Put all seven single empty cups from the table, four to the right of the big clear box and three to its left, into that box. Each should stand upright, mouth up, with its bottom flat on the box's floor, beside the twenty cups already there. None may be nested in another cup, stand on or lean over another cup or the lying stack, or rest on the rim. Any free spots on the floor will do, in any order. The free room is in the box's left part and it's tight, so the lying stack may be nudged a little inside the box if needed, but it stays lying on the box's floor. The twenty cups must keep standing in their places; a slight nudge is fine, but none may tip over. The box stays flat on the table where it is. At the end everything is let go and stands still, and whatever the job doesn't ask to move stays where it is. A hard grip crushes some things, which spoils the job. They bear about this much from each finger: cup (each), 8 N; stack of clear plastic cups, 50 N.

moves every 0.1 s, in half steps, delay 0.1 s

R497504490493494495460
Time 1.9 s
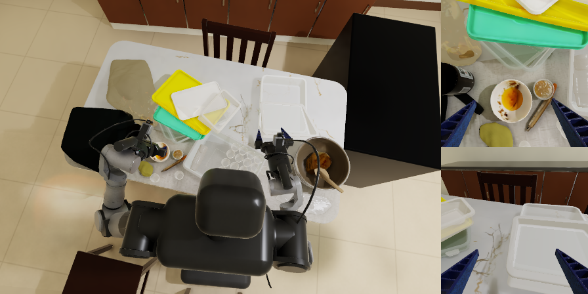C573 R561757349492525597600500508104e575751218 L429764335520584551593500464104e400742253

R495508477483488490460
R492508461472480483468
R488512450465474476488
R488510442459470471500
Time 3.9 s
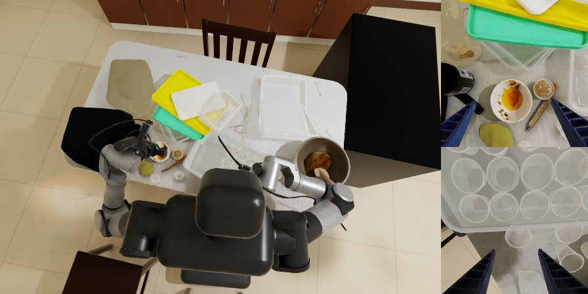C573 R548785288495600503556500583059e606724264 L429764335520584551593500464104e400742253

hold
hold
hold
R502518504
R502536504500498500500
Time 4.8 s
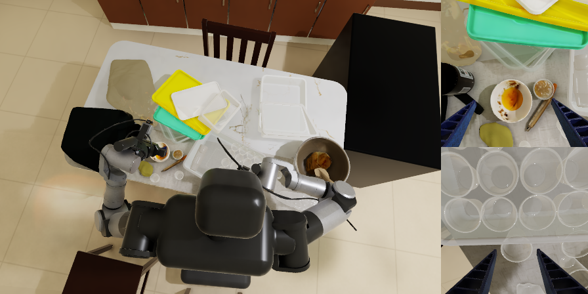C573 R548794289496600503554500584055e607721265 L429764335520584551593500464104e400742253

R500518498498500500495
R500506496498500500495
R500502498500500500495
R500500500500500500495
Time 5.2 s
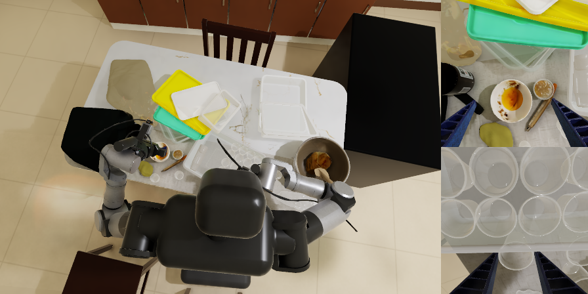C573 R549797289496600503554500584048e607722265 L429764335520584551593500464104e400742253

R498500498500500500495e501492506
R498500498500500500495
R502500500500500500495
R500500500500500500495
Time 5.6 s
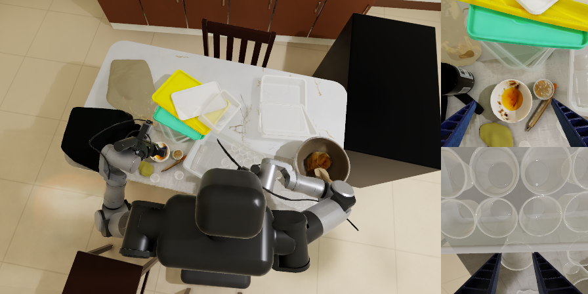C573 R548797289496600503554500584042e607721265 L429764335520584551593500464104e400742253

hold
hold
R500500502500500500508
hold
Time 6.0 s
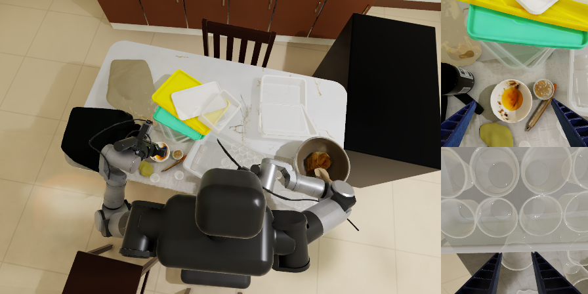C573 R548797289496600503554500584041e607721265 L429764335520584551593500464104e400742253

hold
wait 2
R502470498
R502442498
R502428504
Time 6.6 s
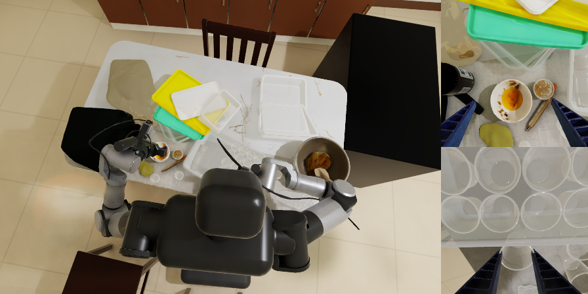C573 R549794288496600501555501584041e608719266 L429764335520584551593500464104e400742253

R502428504e513444526
R502458504e510456519
R501486506
hold
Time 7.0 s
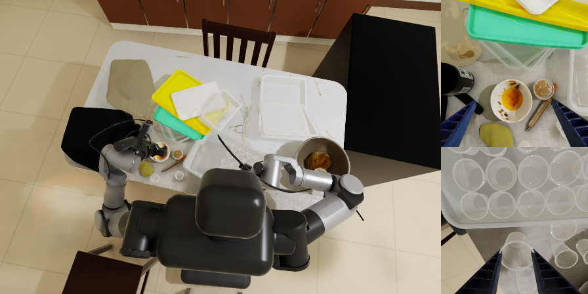C573 R549783289496600503554500584041e609712270 L429764335520584551593500464104e400742253

hold
hold
R500480500
R500460498500502500500
R472442515502506500500
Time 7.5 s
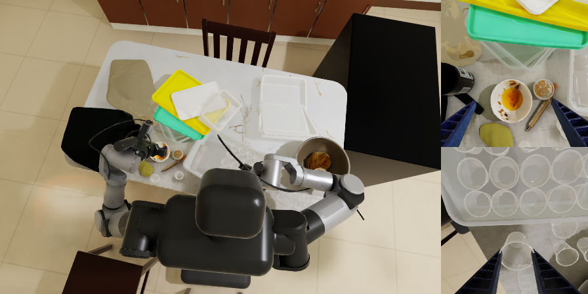C573 R549782288496600502554501584041e609711270 L429764335520584551593500464104e400742253

R445436526502510500500e455466579
R409462542504508500500e422478600
R394492550502506498500
R384506547500506500500
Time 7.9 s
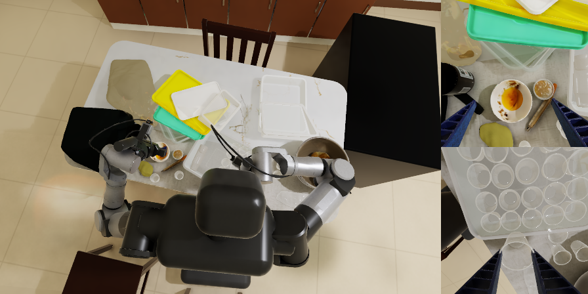C573 R539771292496600503560500580041e601706284 L429764335520584551593500464104e400742253

R386506549500508500500
R386506549500508500500e388476560
R388506550500510498500e389464552
R398516549502510496500
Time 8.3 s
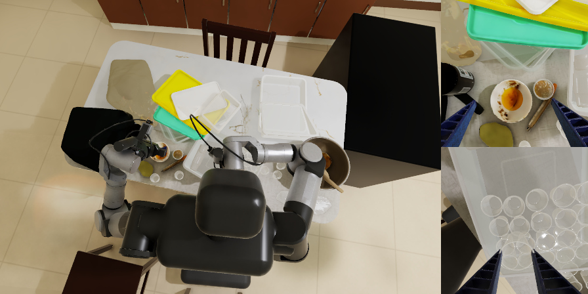C573 R511772303495600503565501576041e575708299 L429764335520584551593500464104e400742253

R400524543500510498500
R436544529500510500500
R468560516500508500500e468504500
R494554503e488500501
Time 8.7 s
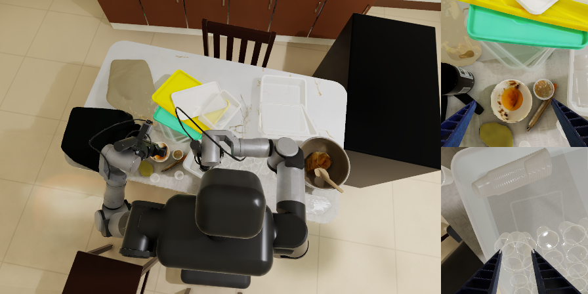C573 R494779310496600504569500572041e558707303 L429764335520584551593500464104e400742253

R500536502
R500518502
R500508498
hold
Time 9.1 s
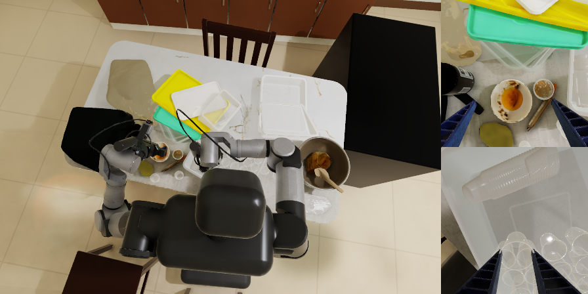C573 R494785311497600503570500571041e556708303 L429764335520584551593500464104e400742253

hold
R498516498
R498528498
R498532498
R500530498
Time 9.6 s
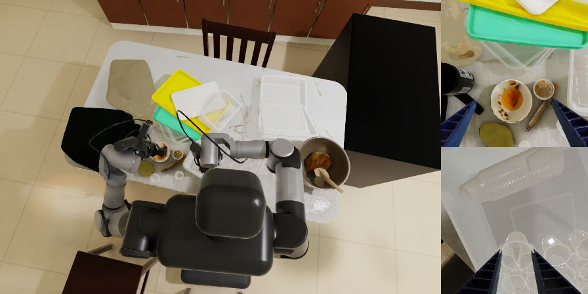C573 R494788311496600504570500571041e556709302 L429764335520584551593500464104e400742253

R500528498
R500528498
R500526498
R500522498
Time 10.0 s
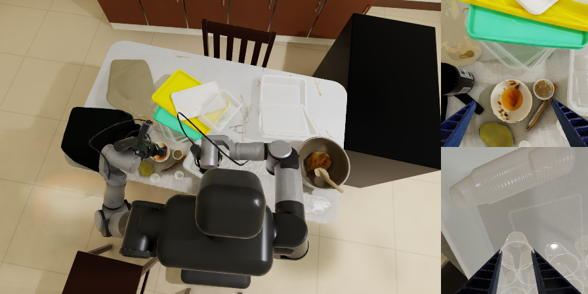C573 R494794311496600504570500571041e555712301 L429764335520584551593500464104e400742253

R500512500500502500514
R500506500500502500508
hold
hold
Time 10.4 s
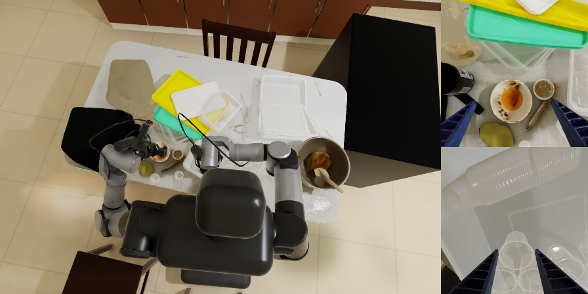C573 R494796311496600504571500571050e555713301 L429764335520584551593500464104e400742253

hold
hold
R500480498
R500460500
R504428502500490500500
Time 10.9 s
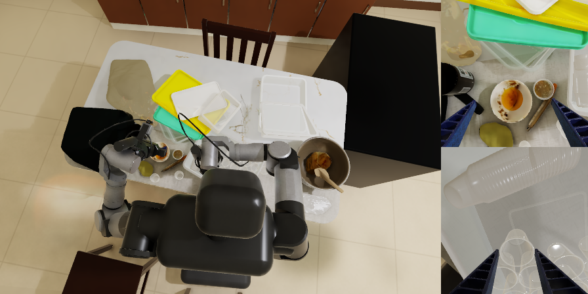C573 R494794310497600503571500571049e556712301 L429764335520584551593500464104e400742253

R510410501500480500500
R551428498502468500509
R593454493502460498509
R618480487500460498506
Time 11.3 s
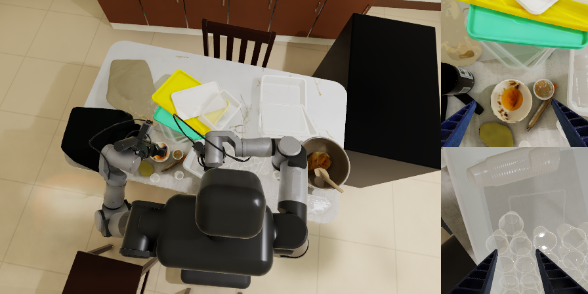C573 R501780310497600503557500582055e563704303 L429764335520584551593500464104e400742253

R619492483500462500500
R621500482498464498500
R619500481498464498500
R621500482498464498500
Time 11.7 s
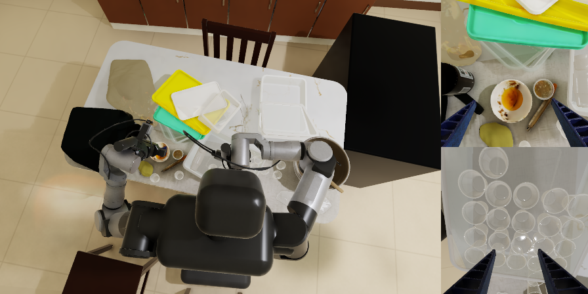C573 R523778308497600502535499594058e584700298 L429764335520584551593500464104e400742253

R623500482498464498500
R623500480498464498500
R623500480500466498500
R615500481500468498500
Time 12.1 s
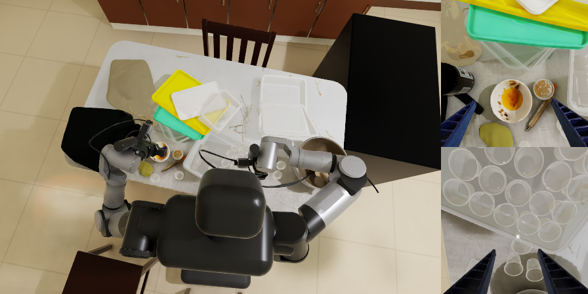C573 R552778305498600501504499600058e606692281 L429764335520584551593500464104e400742253

R610502484498468498500
R582518487498472498500
R561536491498476498500
R529538491498482500500
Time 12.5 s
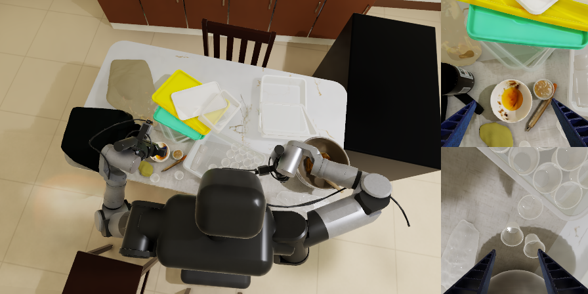C573 R570780303500600501484499599058e616685266 L429764335520584551593500464104e400742253

R515532496500490498500
R500516498
R500506498
Re502510496
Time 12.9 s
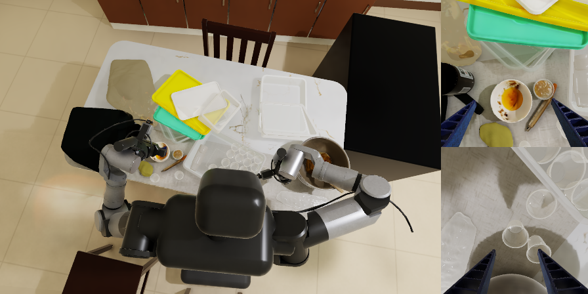C573 R574786302500600500474500597058e617687264 L429764335520584551593500464104e400742253

hold
hold
hold
hold
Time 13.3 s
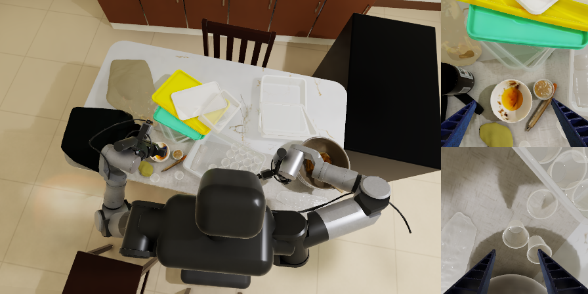C573 R574786301500600500474500597058e617688264 L429764335520584551593500464104e400742253

R500516500
R500534498
R501542494498500500495
R501542494498500500495
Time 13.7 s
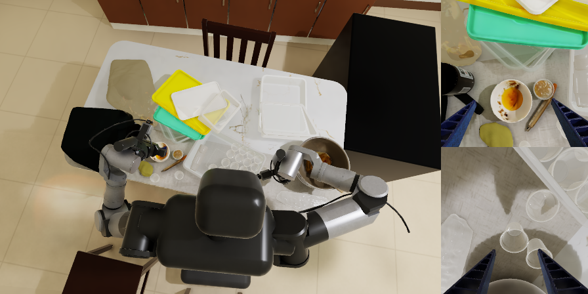C573 R574790302500600501473499596057e617690265 L429764335520584551593500464104e400742253

R500536498498500500495
R500532496498502500495
R500518498500502500495
R500506496500500502495
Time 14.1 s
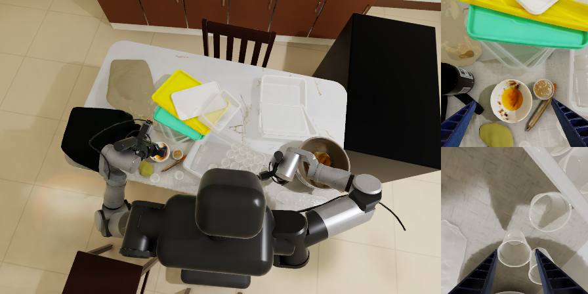C573 R574797302501600500474500597050e616694266 L429764335520584551593500464104e400742253

R500500498500500502495
R500500498500500500495
R500500498500500500495
R500500498500500500495
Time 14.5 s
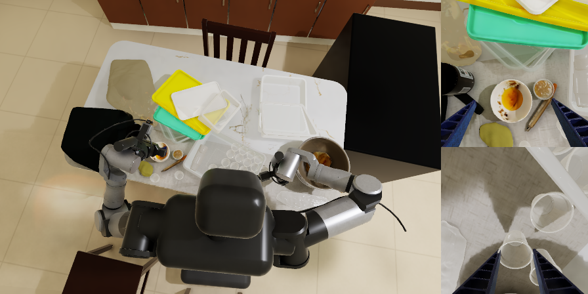C573 R574797302500600500474500597044e616694265 L429764335520584551593500464104e400742253

R498500498500500500495
hold
hold
hold
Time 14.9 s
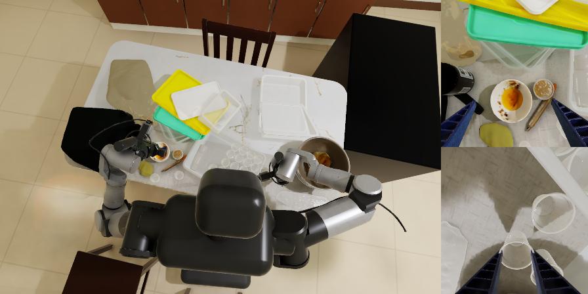C573 R574797301500600500474500597040e616694265 L429764335520584551593500464104e400742253

hold
R500472500
R500442500
R499428506
R499428506
R499456506
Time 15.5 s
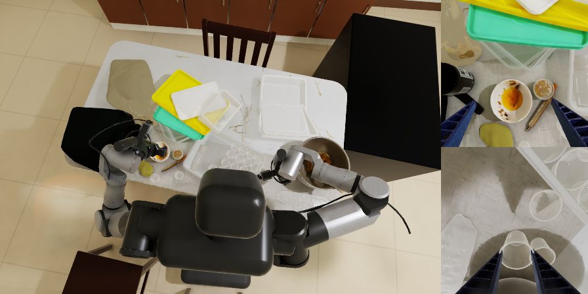C573 R574786301500600500474500597040e617688264 L429764335520584551593500464104e400742253

R499486506
hold
hold
R496478500500514500500
R492458501500528500500
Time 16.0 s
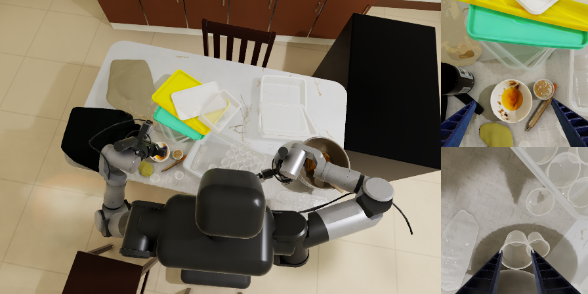C573 R574783301500600500474500597040e618686263 L429764335520584551593500464104e400742253

R457452507502548500500
R422458509500566500500
R386476511500568502500
R376490514502568500500
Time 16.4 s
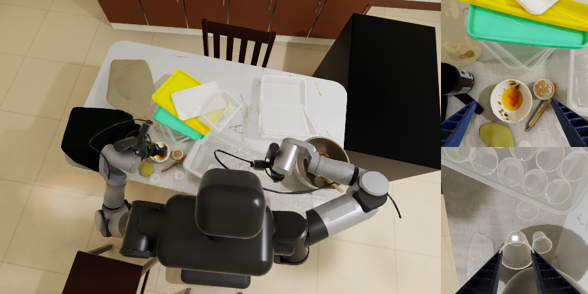C573 R563774301500600499517501599040e612687272 L429764335520584551593500464104e400742253

R370498511502568500500
R372498511500568500500e401548589
R374500510500568500500
R372498511500570500500
